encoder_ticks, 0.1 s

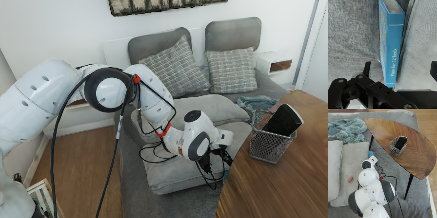R joints -4 60 -12 -94 -12 184 30, 756 -182 -300, 49 -23 -84, 41 91 -1, 87. Camera 134 -515 391, 53 67 -51, 76 -65 -7
2002,2728,1916,978,1909,4136,2389,87

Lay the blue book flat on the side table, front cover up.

2009,2754,1906,1016,1918,4139,2397,87
